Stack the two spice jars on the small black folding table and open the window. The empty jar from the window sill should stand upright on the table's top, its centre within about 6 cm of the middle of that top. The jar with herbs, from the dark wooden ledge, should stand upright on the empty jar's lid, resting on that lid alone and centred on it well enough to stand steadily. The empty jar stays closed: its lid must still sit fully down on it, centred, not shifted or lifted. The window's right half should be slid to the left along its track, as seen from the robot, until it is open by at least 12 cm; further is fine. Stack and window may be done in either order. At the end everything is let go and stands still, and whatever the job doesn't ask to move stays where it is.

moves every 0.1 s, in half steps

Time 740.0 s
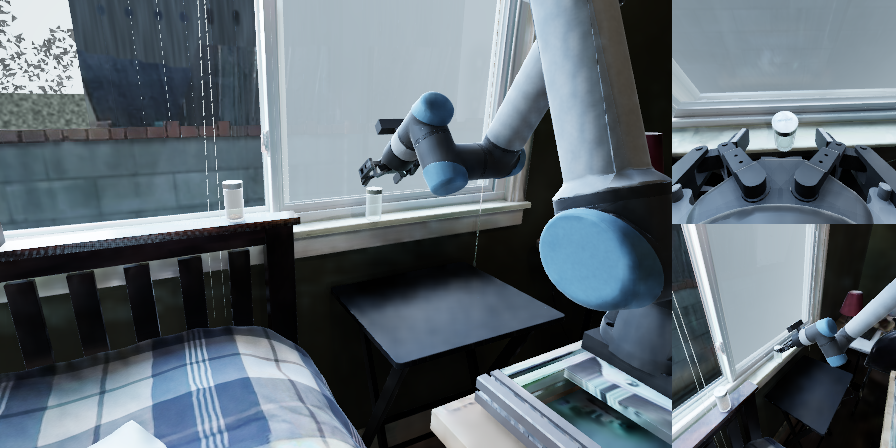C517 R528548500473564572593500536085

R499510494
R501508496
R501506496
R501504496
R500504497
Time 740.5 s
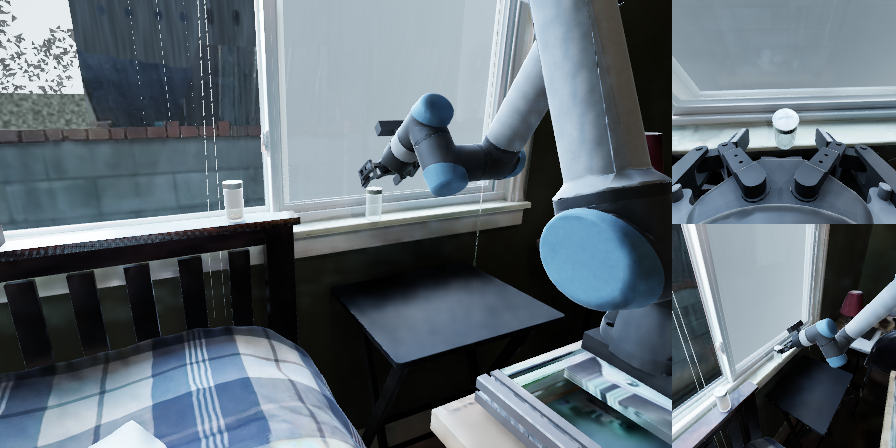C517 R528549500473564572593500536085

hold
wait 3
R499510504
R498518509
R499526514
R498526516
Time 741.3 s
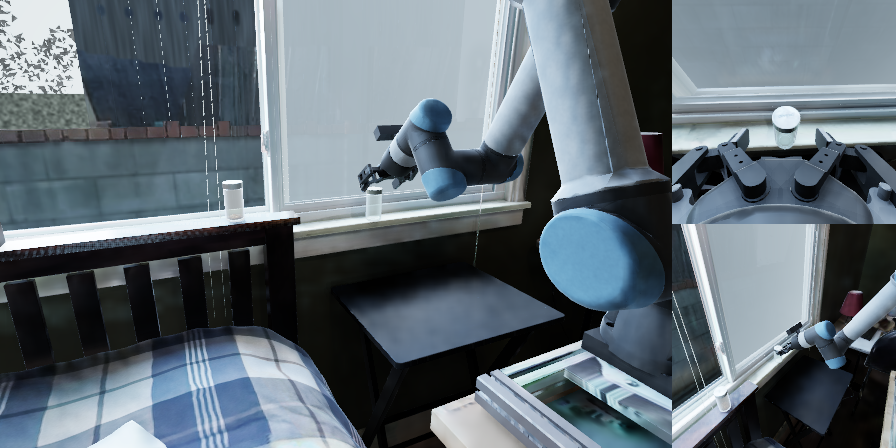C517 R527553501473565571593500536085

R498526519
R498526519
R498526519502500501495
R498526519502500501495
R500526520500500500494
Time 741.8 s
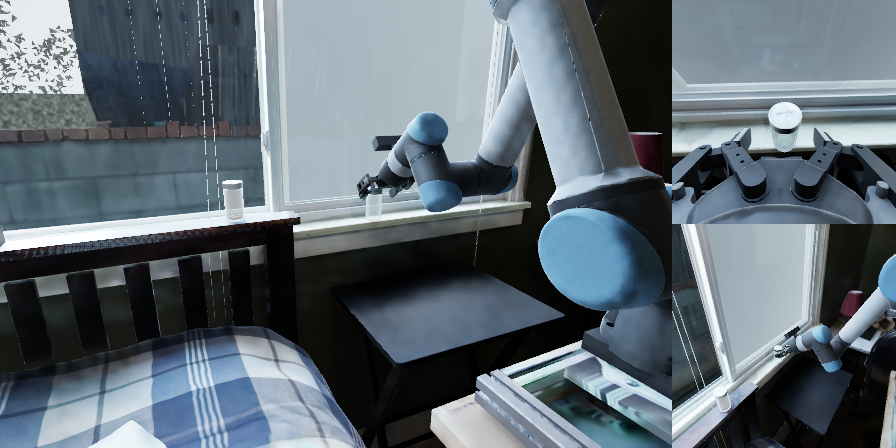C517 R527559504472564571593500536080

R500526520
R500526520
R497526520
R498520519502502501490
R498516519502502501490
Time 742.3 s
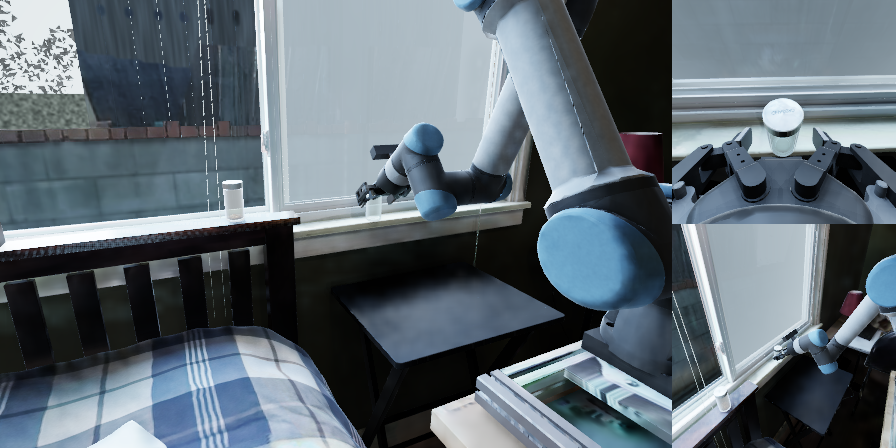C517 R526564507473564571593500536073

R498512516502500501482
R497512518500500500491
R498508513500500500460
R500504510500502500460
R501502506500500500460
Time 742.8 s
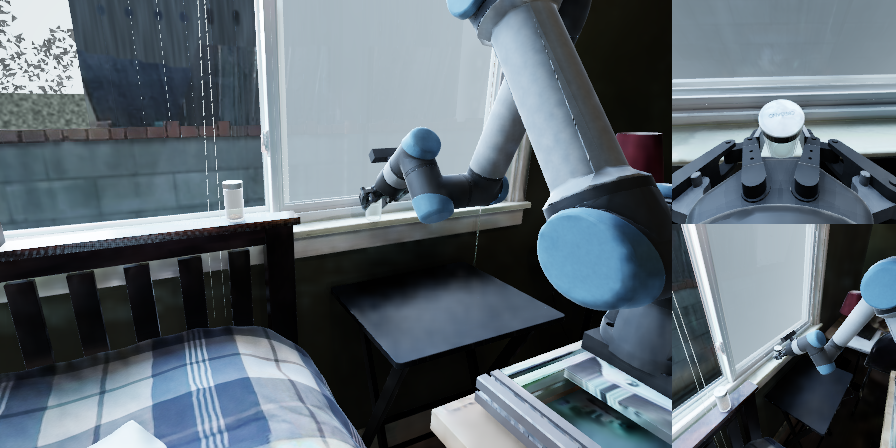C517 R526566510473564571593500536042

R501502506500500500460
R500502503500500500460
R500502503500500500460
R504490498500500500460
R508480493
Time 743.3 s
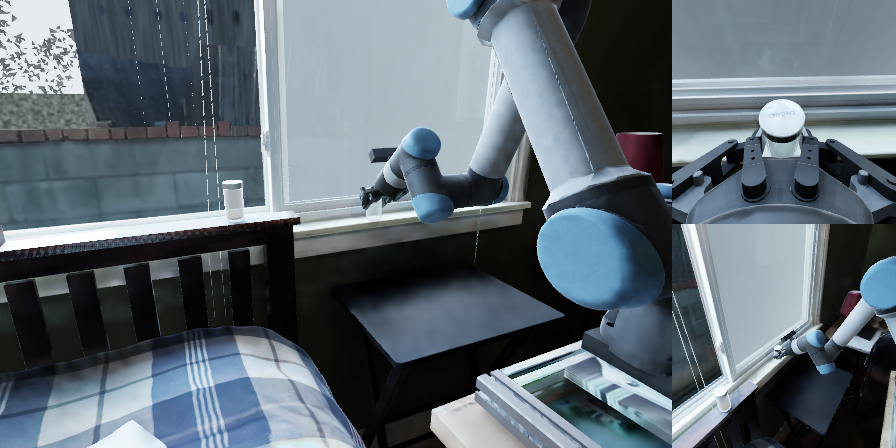C517 R526565510472565571593500536040

R520464480
R530458470
R541452459
R547452455
R539460462
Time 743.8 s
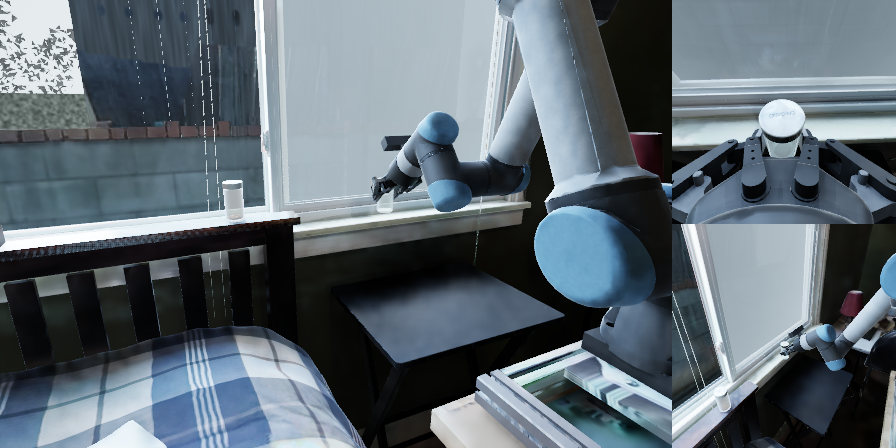C517 R533557502473565571593500536040

R529468472
R515482486
R509488494
R502494501
R500494500
R500494500
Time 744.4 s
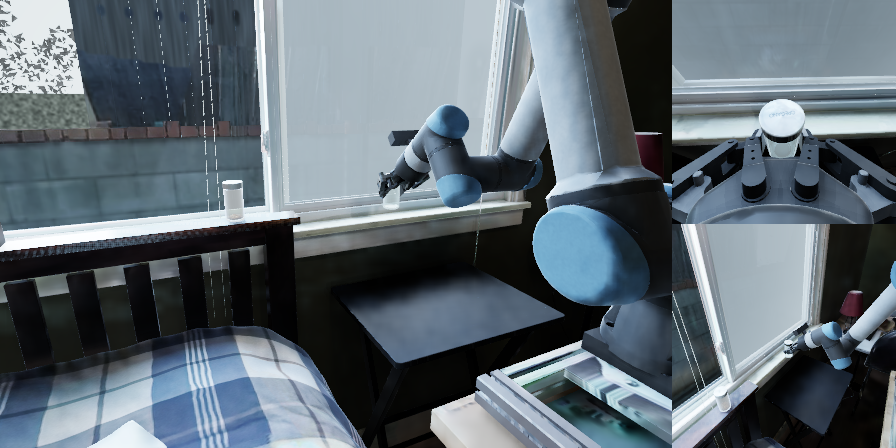C517 R536555499473565571593500536040

R500496500
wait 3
R503506502
R512526504500504500490
R525558504500508500490
R538590503500510500490
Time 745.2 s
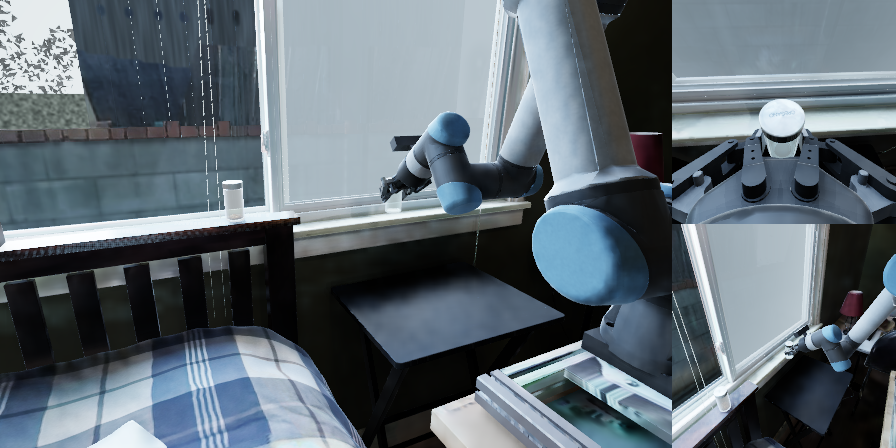C517 R538560500474564573594500534040

R551614499500512500490
R562630491497514500490
R570638477497516500490
R574638465497518500490
R575632454498518499490
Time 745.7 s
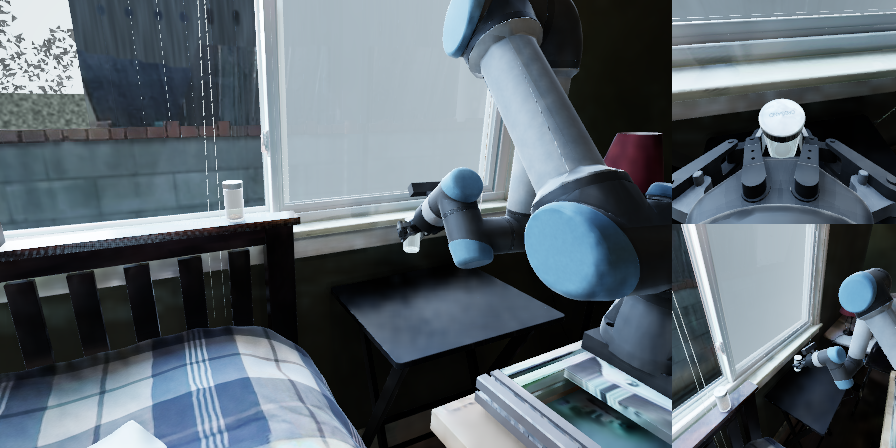C517 R551584497481564575597500524040

R574622445498518499490
R570610440498516499490
R561592439499514502490
R551574443497512500490
R538554453497510500490
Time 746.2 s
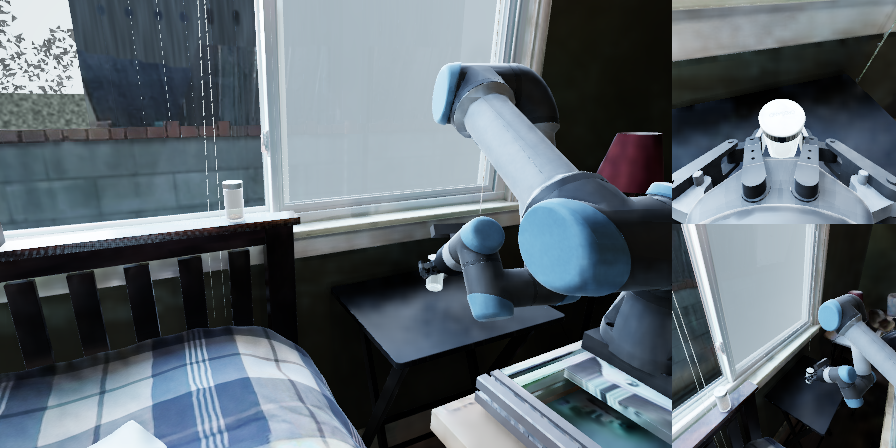C517 R566607484491564576599500512040

R524534468498506499490
R512518484
R505508494
R502506497
R502506497
R501506498
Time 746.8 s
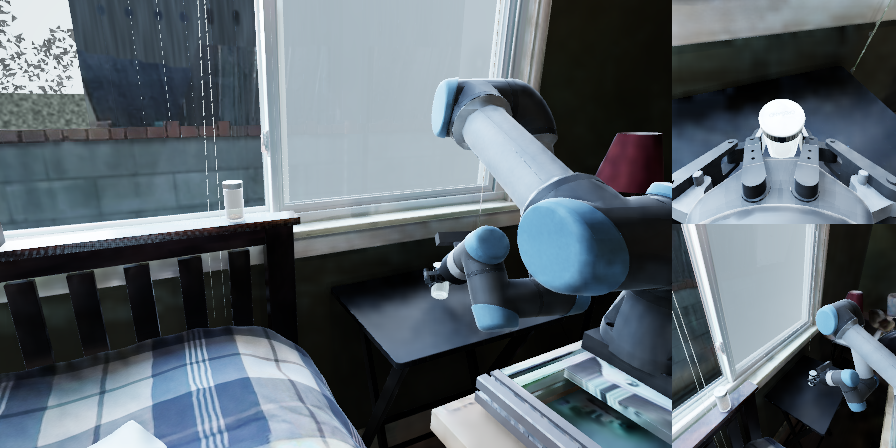C517 R568610481493564577600500510040

R501504498
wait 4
R500502500
R500504500
R500506500
R500506500
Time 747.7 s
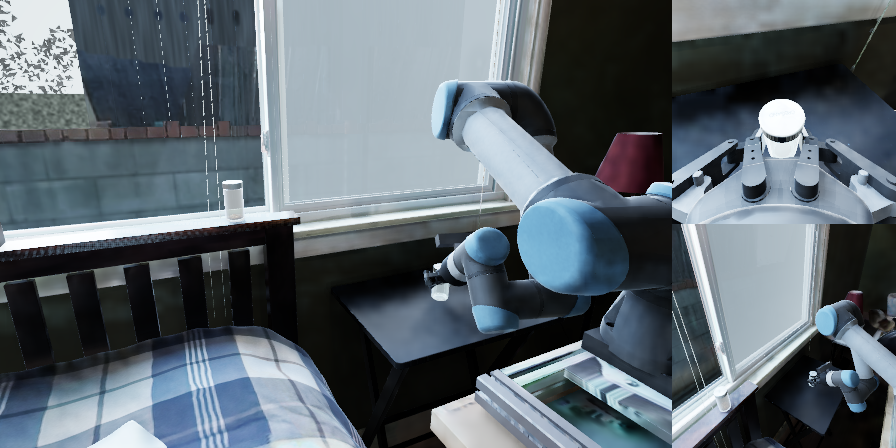C517 R568611481493564576600500510040

R499506502
R499504502
R499504502
R500504500
R500506500
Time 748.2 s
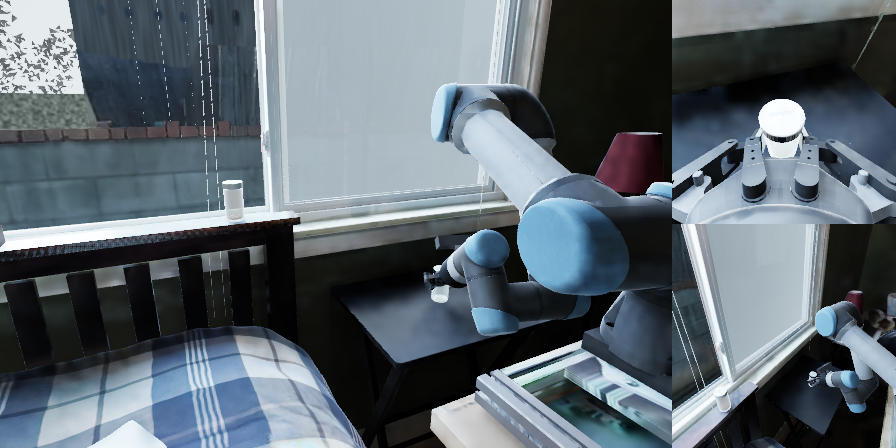C517 R568613481493564576600500510040

R499504502
R499504502
hold
R499504502
hold
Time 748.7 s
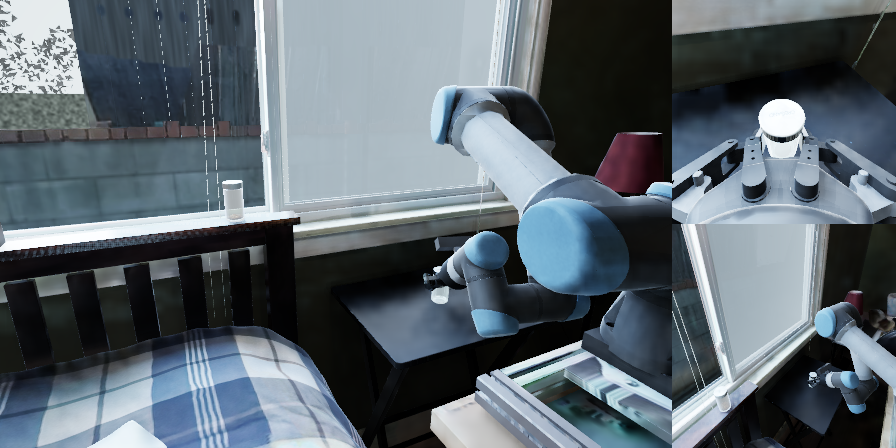C517 R568613481493564576600500510040

R499504502
R500500500
hold
hold
hold
hold
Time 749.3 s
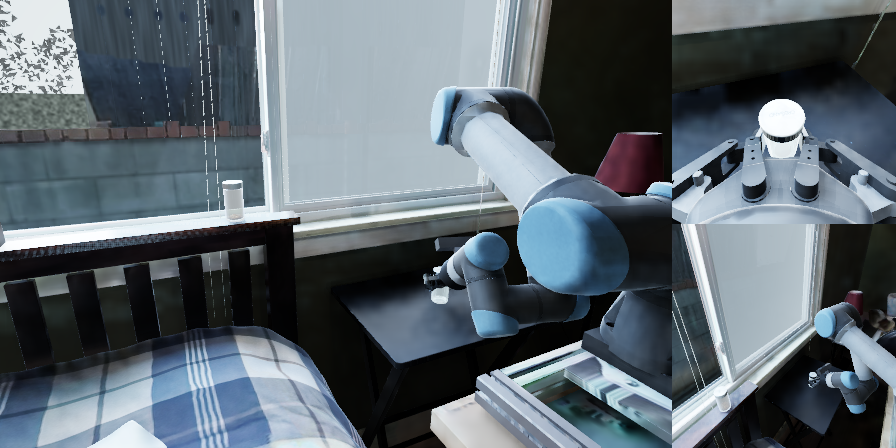C517 R568614481493564576600500510040

R500500500500500500540
R500498500500500500540
R500498500500500500540
R500498500500500500538
R500498500500500500526
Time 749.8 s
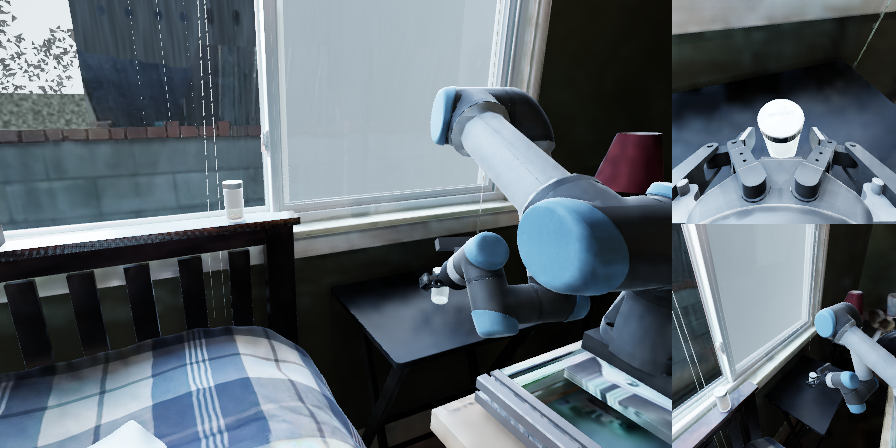C517 R568614481493564576600500510077

R499498502500500500515
hold
hold
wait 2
R501490486
R503482470
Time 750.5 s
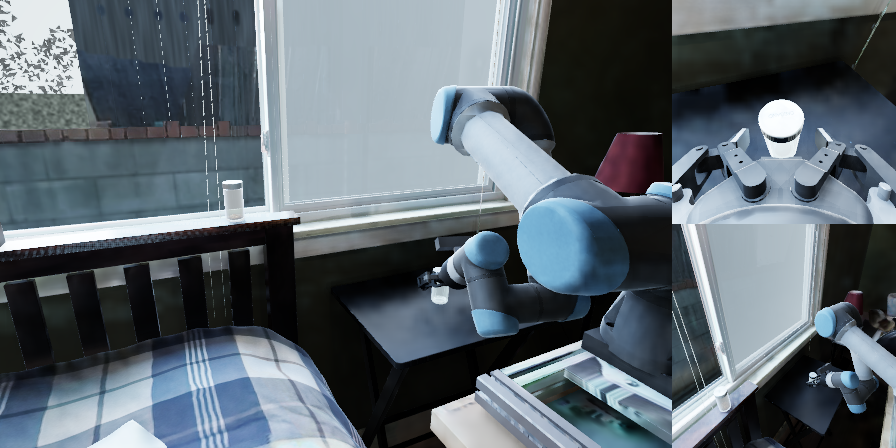C517 R568613480493564576600500510085

R501466448
R497456438
R476446439
R455442446
R421436465500494500500
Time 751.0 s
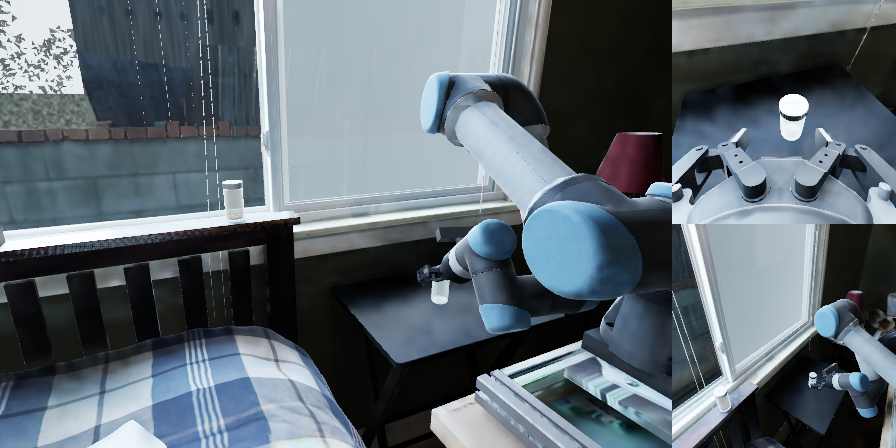C517 R563602467493565576600500510085

R401432478500490500500
R388432489500482500500
R388432489502480501500
R390434490502476501500
R387432490502476501500
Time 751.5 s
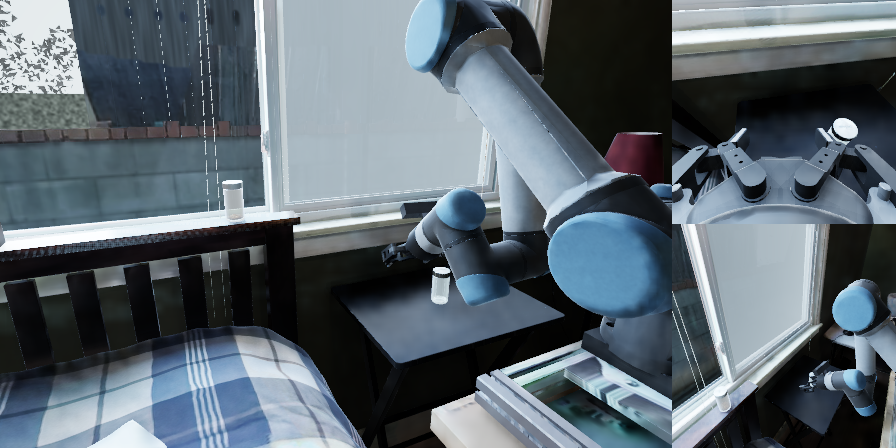C517 R539587464482564574597500524085

R387434490500476500500
R386432489500476500500
R387432490500474500500
R387432490500474500500
R387434490500474500500
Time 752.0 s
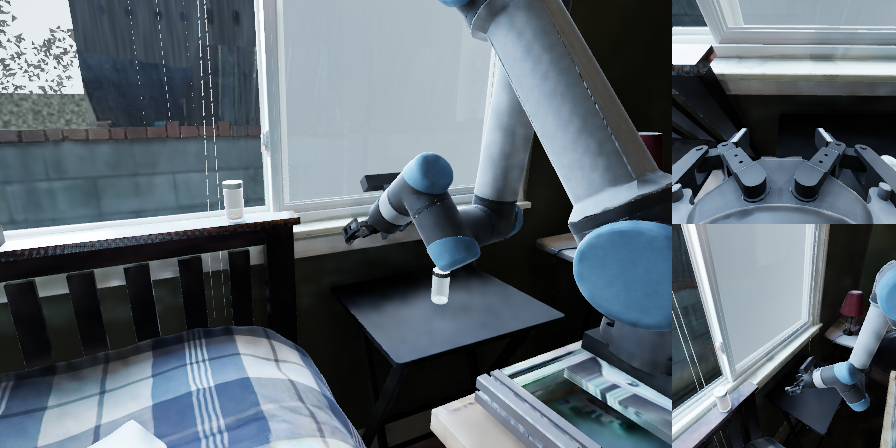C517 R517574462469565570591500541085

R387432487500476500500
R388432489500474500500
R388432489500474500500
R387432490502474501500
R386432489502474501500
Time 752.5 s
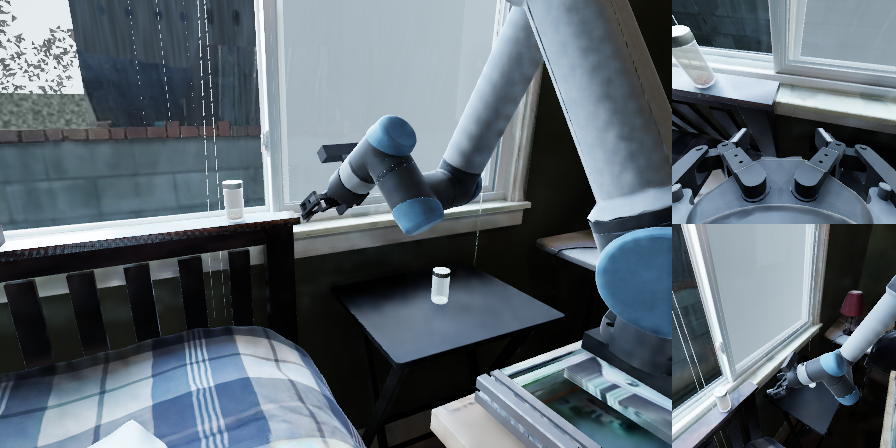C517 R489557459455565561581500559085

R387432487500474500500
R387432487500474500500
R387432487500478500500
R388432489502480501500
R391434488500486500500
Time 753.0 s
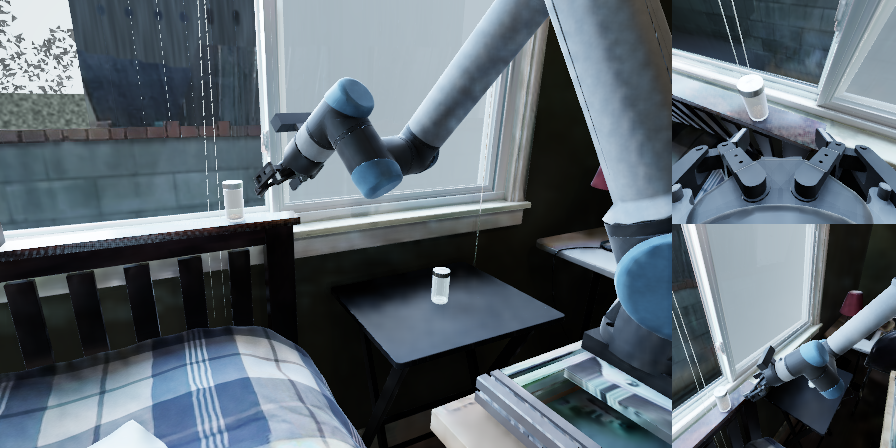C517 R464542457445564553569500572085

R397438490500488500500
R420454493
R444470495
R472490497
R487500498
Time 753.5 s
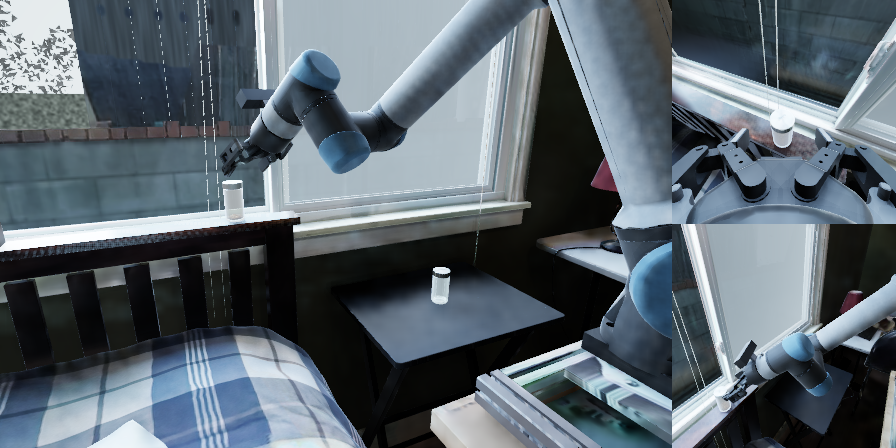C517 R450533455442564551566500575085

R498506499
R500506500
R500506500
hold
hold
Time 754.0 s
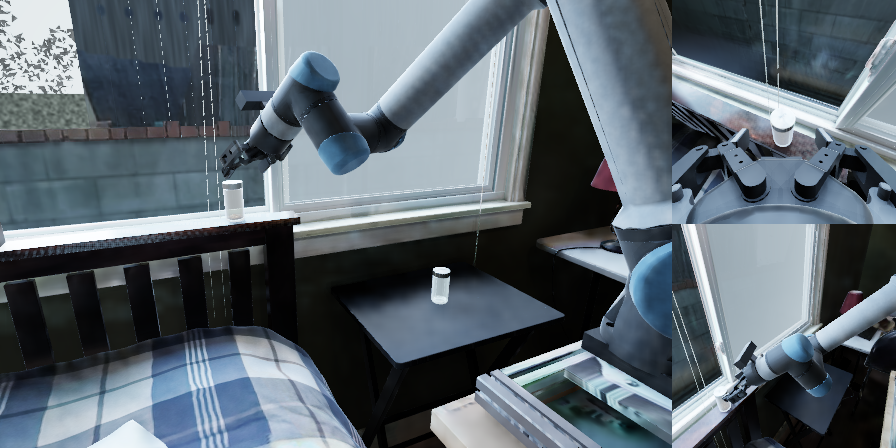C517 R450534455443565550566500575085

hold
hold
R496510505
R491518508
R489526512
R488526513
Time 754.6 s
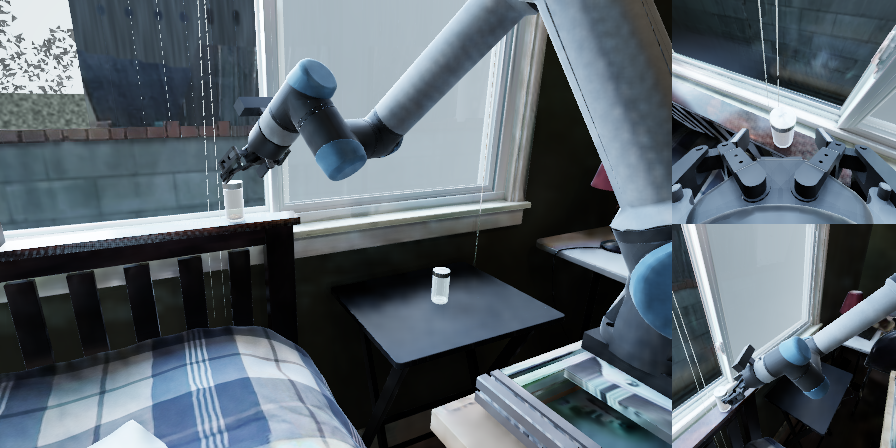C517 R449537456443565550566500575085

R493518510
R493518510
R492520511
R493518510
R492516511502500501495
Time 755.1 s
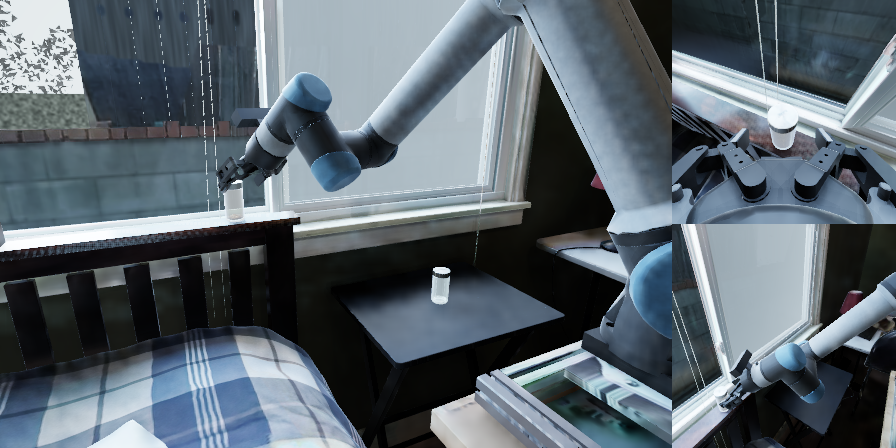C517 R447542458443565550566500575085

R492518511502500501495
R489528514500500500494
R489528514
R493516512
R492516511
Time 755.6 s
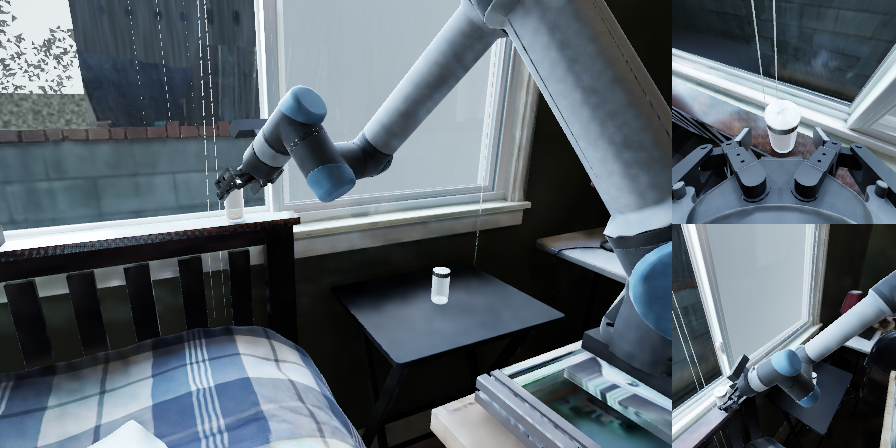C517 R445547460443565550566500575079

R490518513
R489522514502500501491
R489518514502500501491
R490514513500500500482
R489512514500500500490
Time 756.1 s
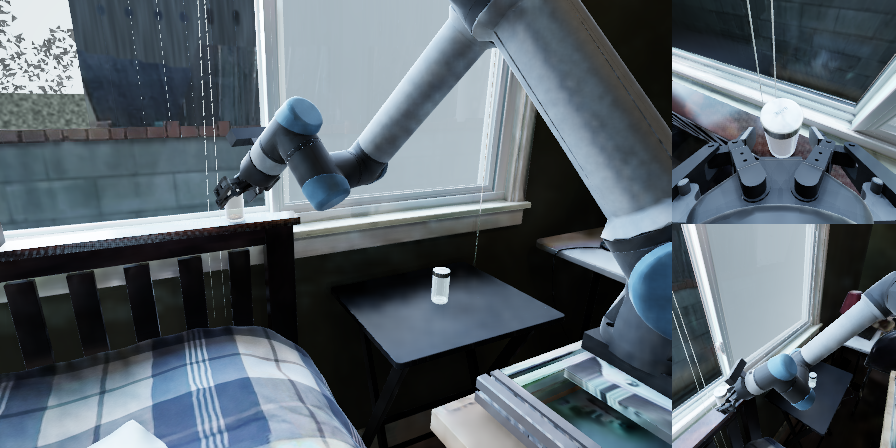C517 R442551462442565550566500575065

R493508510500500500460
R497504508500500500460
R499500504500502500460
R499500504500500500460
R499500504500500500460
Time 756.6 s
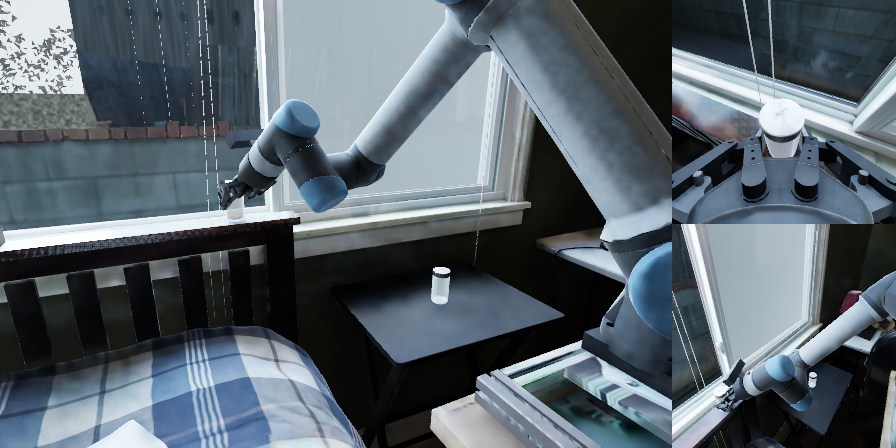C517 R441552463443565550566500575040

R499500502500500500460
R507486498500502500460
R514470495
R541452486
R562442477
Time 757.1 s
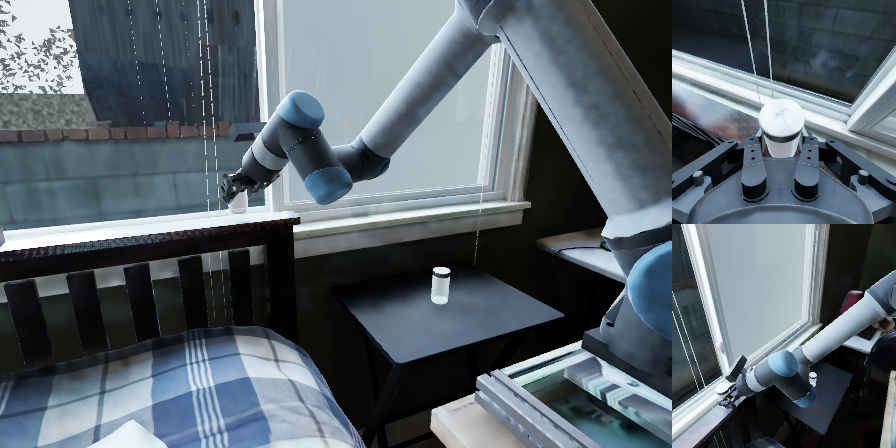C517 R446548462443565550566500575040

R590432467
R598426463
R603426463
R598430463
R576444472
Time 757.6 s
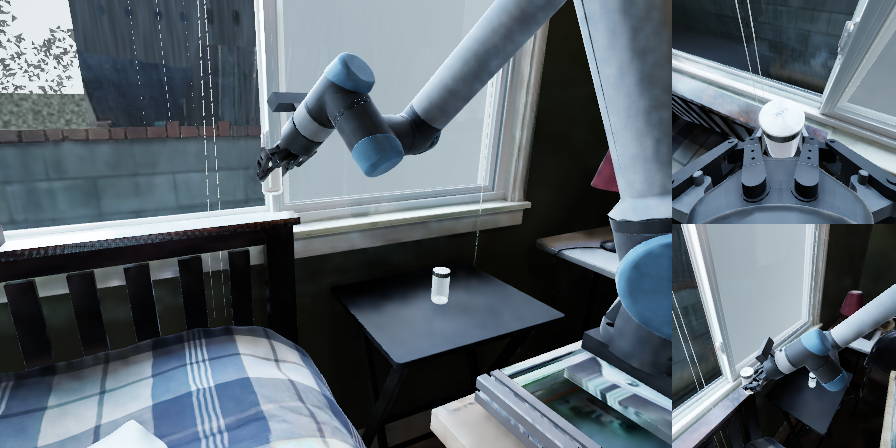C517 R467534454443565550566500575040

R556458479
R527478490
R514488495
R502496501
R502496501
hold
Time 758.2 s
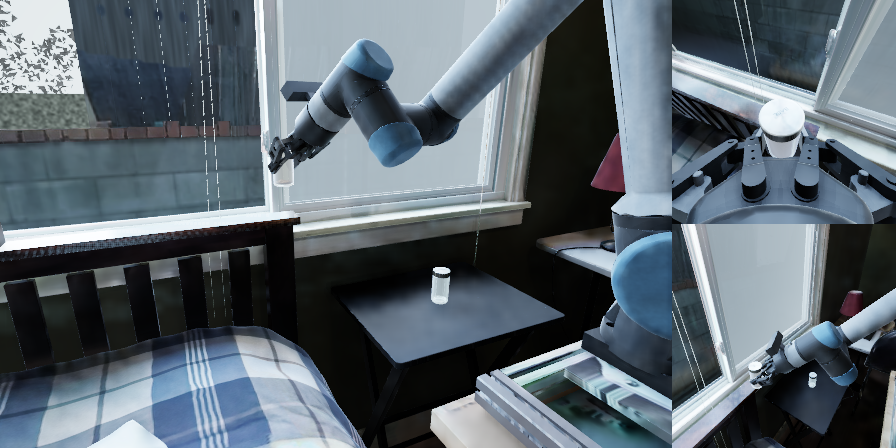C517 R472530452443565551566500575040

hold
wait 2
R507508508
R526530529500506500490
R556564562500516500490
R590598590500524500490
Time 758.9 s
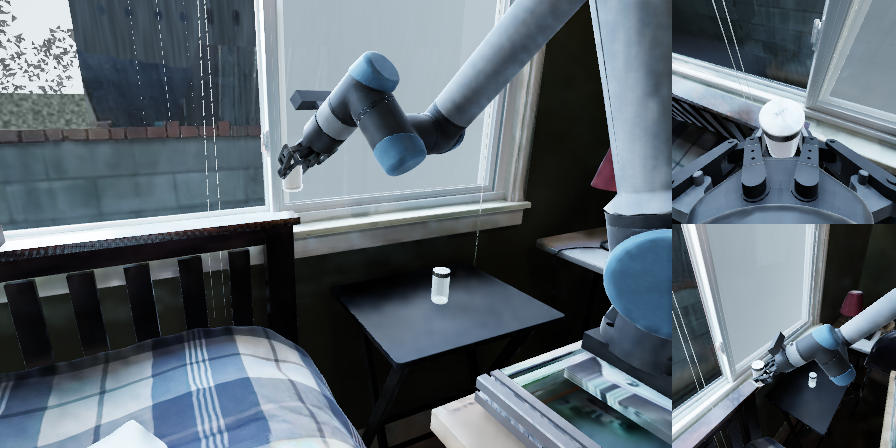C517 R478536459446564554570500571040

R622624607500532500490
R654638608500536500490
R680644600498540499490
R702644585498542499490
R710634563498544499490
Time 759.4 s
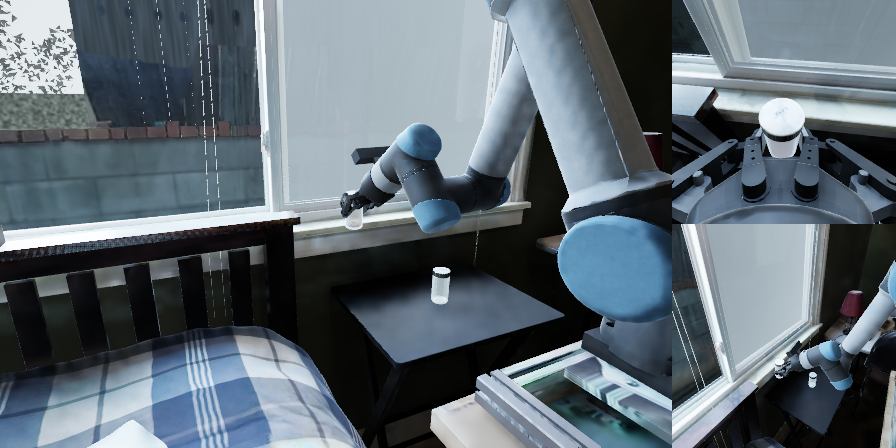C517 R515565481463564568588500548040

R714620539500546500490
R704602516498544499490
R688584496498540499490
R662564484497536500490
R632546477499530502490
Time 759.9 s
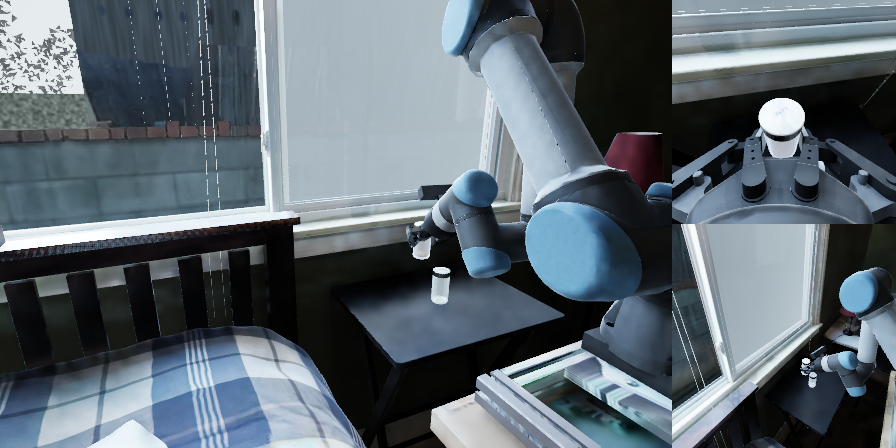C517 R558584483486564576598500518040

R597532478499522502490
R560522483500514500490
R526512492498506499490
R507506498
R501504498
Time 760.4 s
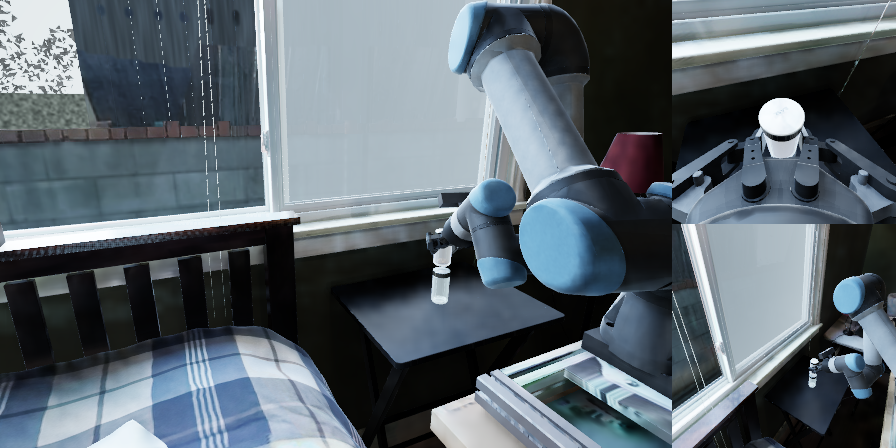C517 R568587481493564576600500510040

R501504498
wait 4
R500504500
R500504500
R500506500
R500506500
R500506500
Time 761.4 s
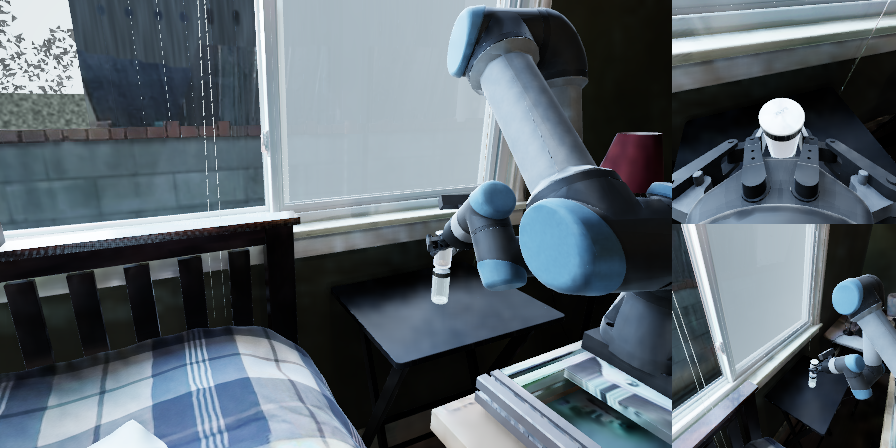C517 R568589480493565576600500510040

R500504500
R500504500
R500506503
R500506503
R500506503
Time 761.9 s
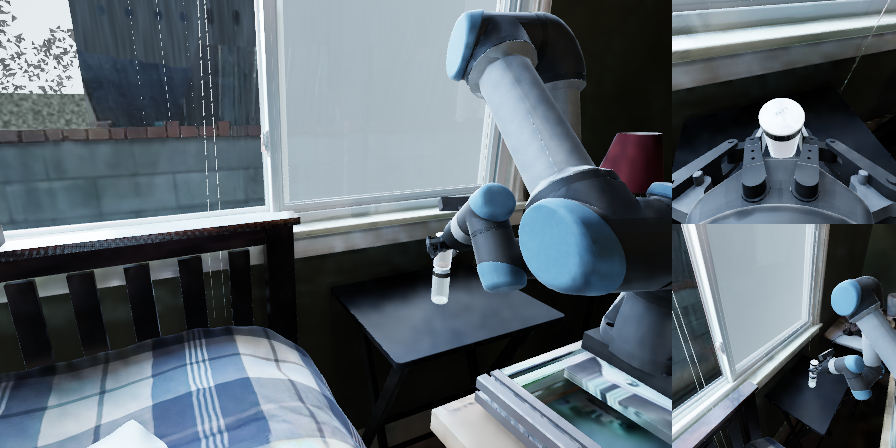C517 R568590480493565576600500510040

R500506500
R500506500
R500504500
R499504502
hold
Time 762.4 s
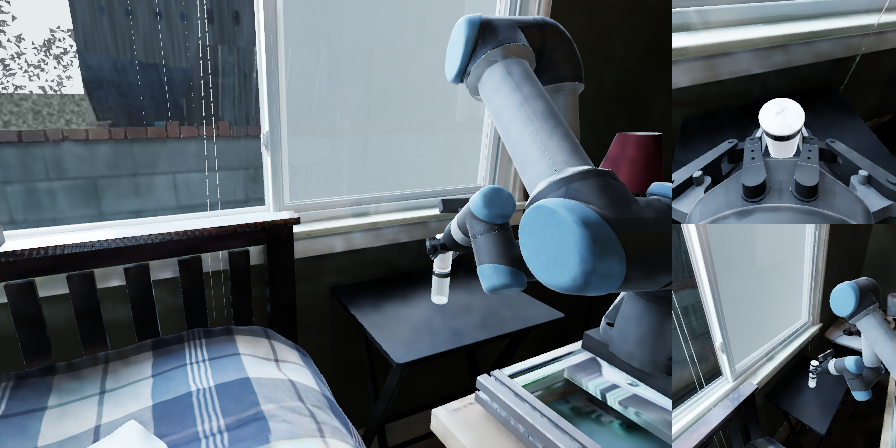C517 R568591480493565576600500510040

R499504502
R499504502
R499504502
R499504502
hold
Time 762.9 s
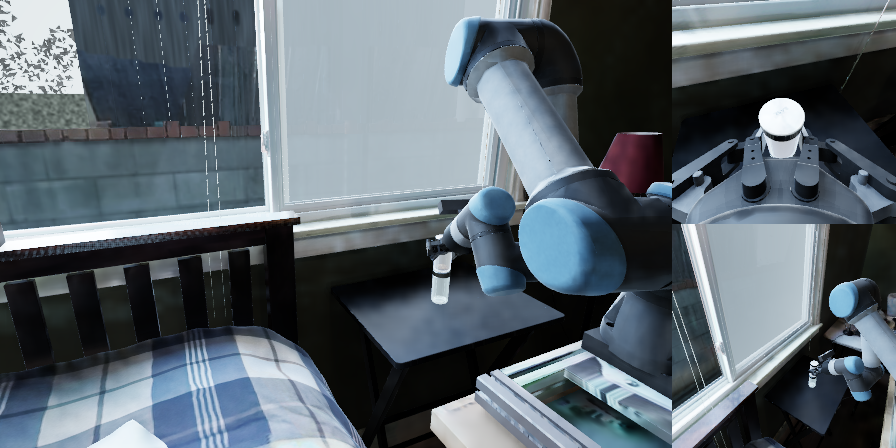C517 R568591480493564576600500510040

R500500500
hold
hold
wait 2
R500500500500500500540
R500498500500500500540
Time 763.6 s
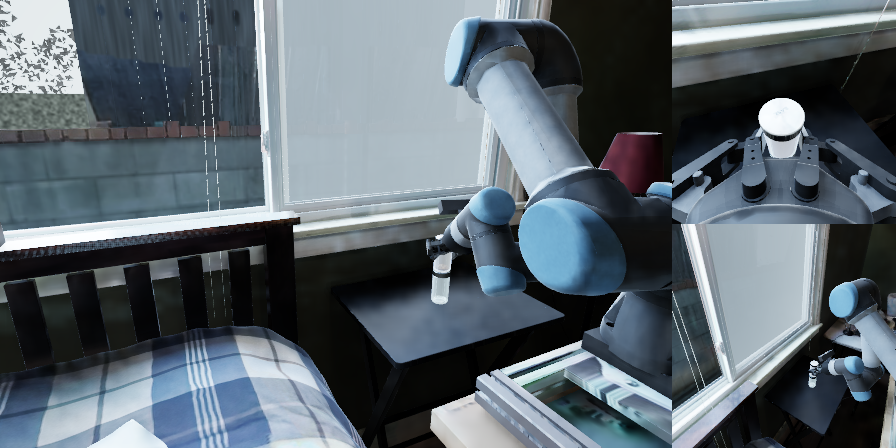C517 R568591480493564576600500510044

R500498500500500500540
R500498500500500500538
R500498500500500500526
R500498500500500500515
hold
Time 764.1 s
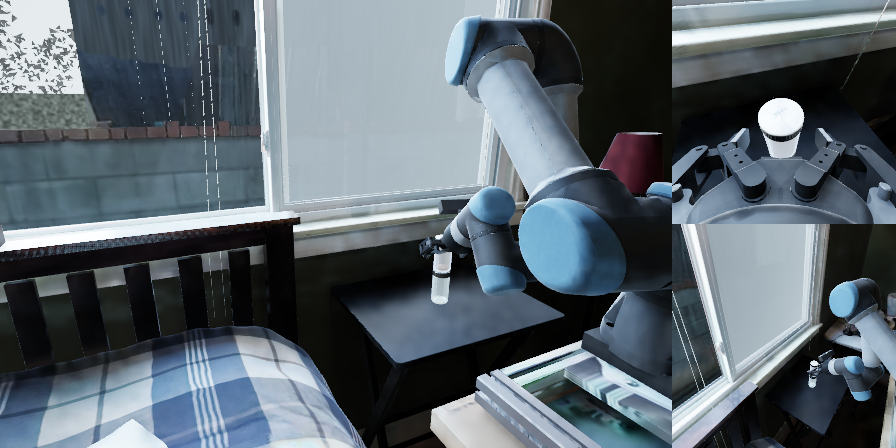C517 R568591480493565576600500510085

hold
hold
R501490486
R503482472
R502466451
R499458442
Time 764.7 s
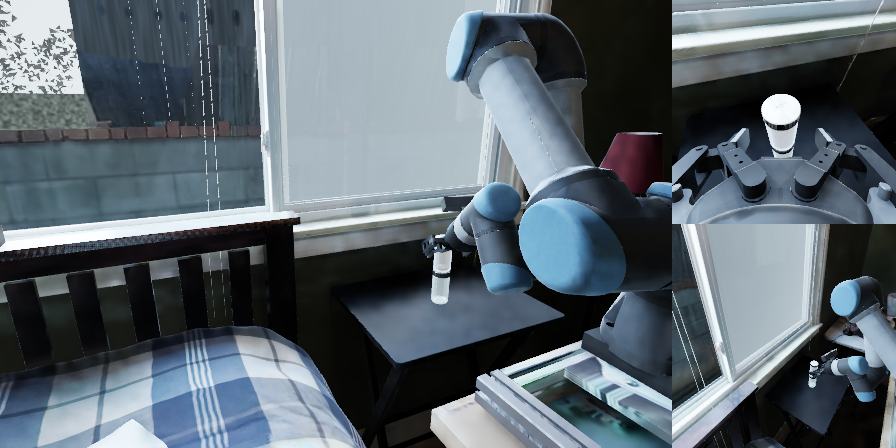C517 R569587475493565576600500510085

R474444448500502503500
R454438465501502506500
R421430495498508516500
R409434514495514524500
R404438528493520532500
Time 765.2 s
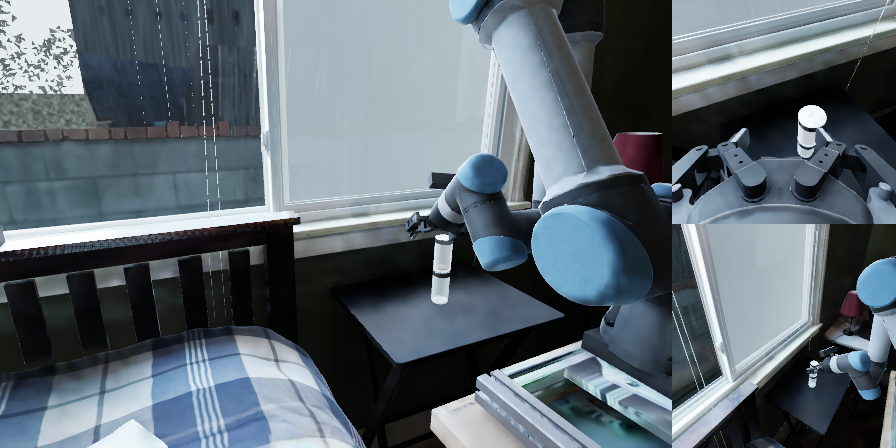C517 R555574471491566575599510503085

R414446525492520534500
R420450523491520536500
R422450521491520536500
R422450524491522536500
R422450524492522537500
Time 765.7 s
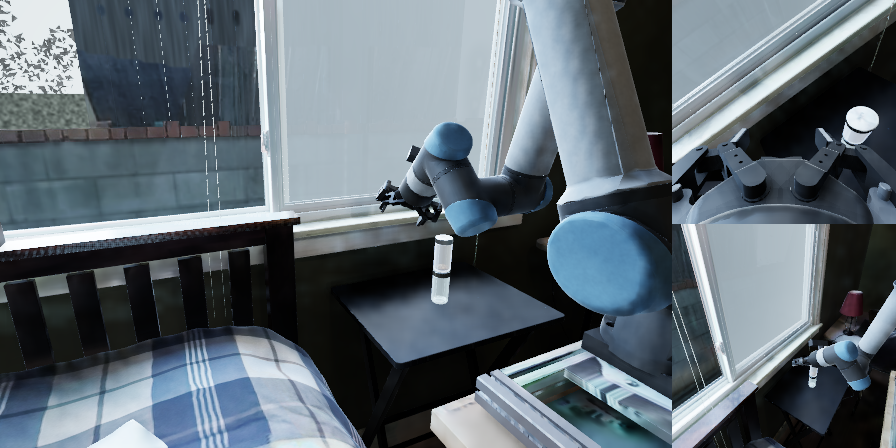C517 R537563476484568572592536486085

R422450524492522537500
R423450522492520534500
R420450523492520534500
R420450523491520536500
R420450523492522537500
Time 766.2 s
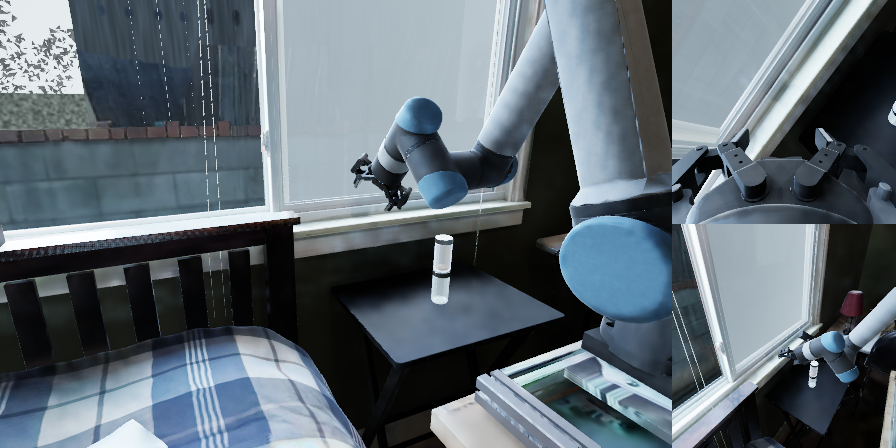C517 R520552481477567570575558468085

R420448523491522536500
R420448523491522536500
R422450521491520536500
R422450521492520537500
R420452523492520537500
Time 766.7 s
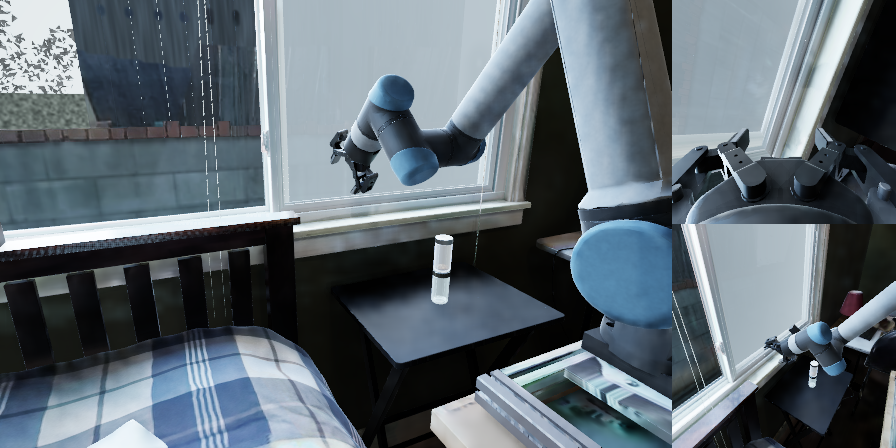C517 R505542485471565570553572455085

R416450525491520536500
R412450524489520534500
R406448525492516527500
R406448525493514522500
R426460522497508510500
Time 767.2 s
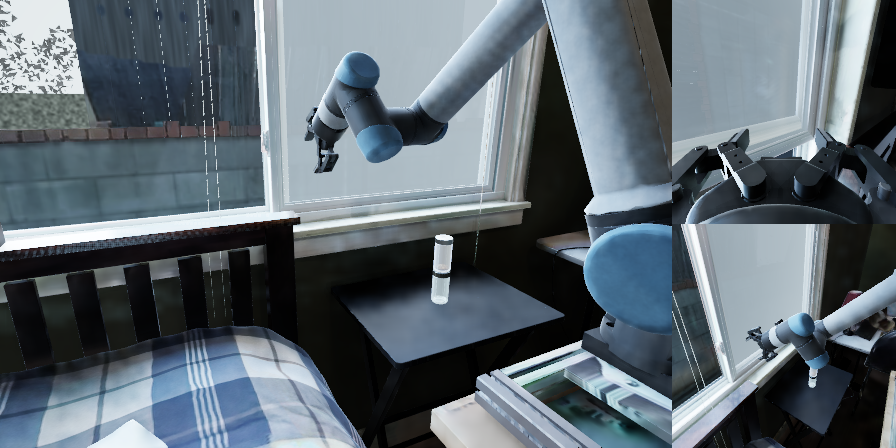C517 R484528492465562571526579444085

R446472515498504506500
R474492508
R486500502
R497508500
R497506500
R497506500
R497506500
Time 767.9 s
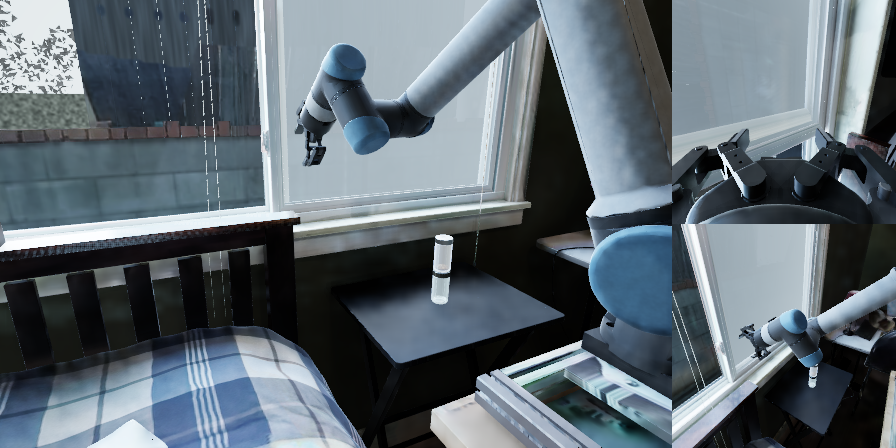C517 R479526493465561571524579444085

R497504500
hold
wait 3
R494500505
R487500510
R481500516
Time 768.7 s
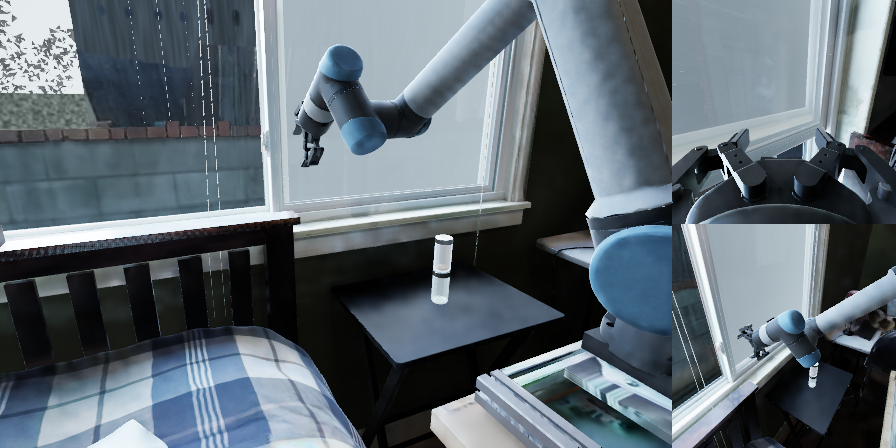C517 R477526494465561571524579443085

R478500516
R478500516
R478500516
R482500511
R484500505
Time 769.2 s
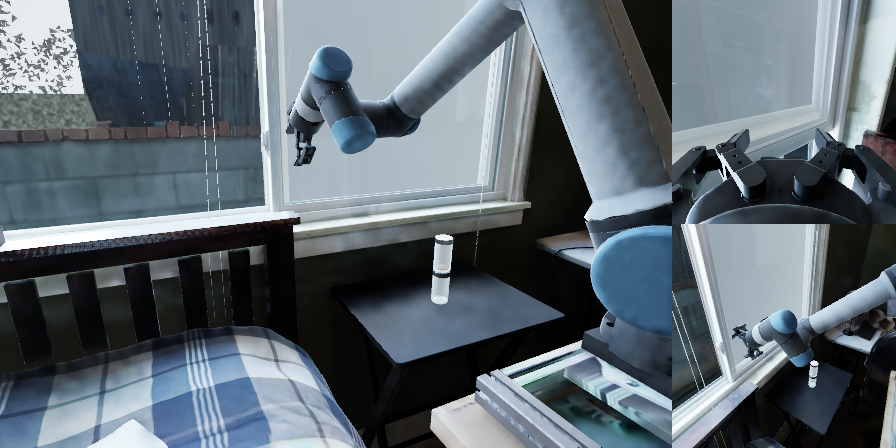C517 R472526497465561571524579443085

R486502499
R485502496
R486500495
R489500494
R485500494
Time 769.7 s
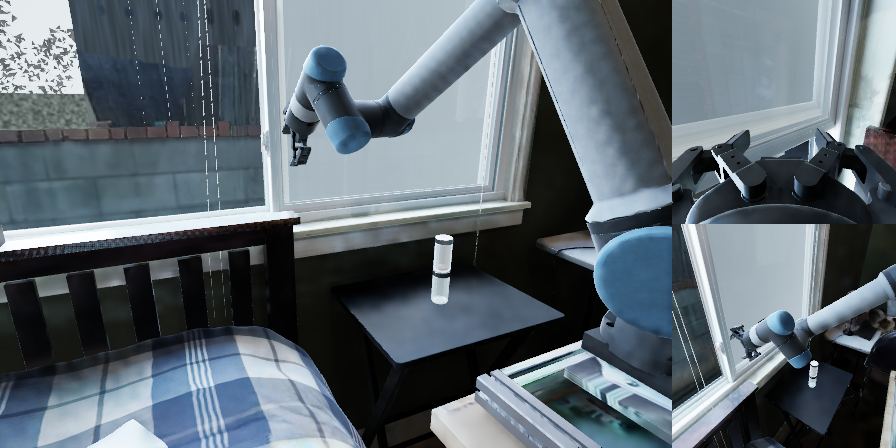C517 R470526497466562571524579443085

R480500490
R471500486
R466500482
R461500478
R461500478
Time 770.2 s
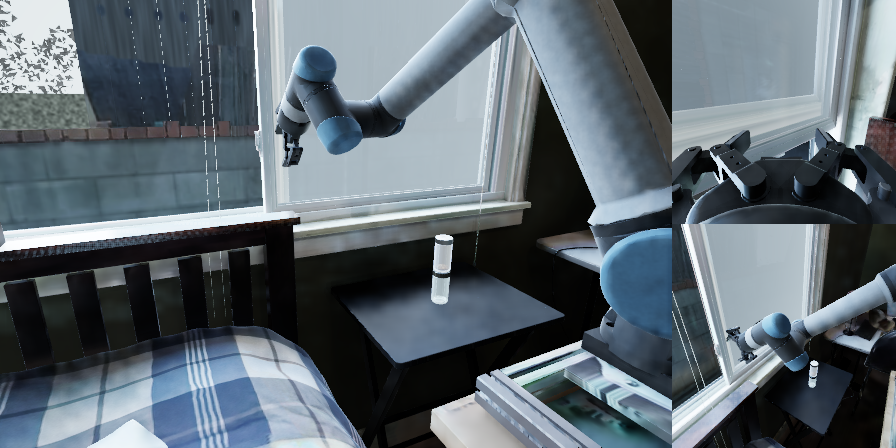C517 R465526495466561571524579443085

R461500478
R462500481
R463500480
R463500480
R461500478
